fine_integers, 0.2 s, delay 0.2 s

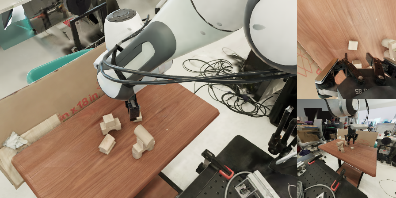R 603 -21 55, -1 -1 -100, -90 44 1, 58. Camera 161 310 736, 49 -45 -75, -68 -73 0
60263,-2052,5493,16582,-26510,41,5754

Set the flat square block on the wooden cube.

60030,-3506,4579,15769,-27186,17,5822
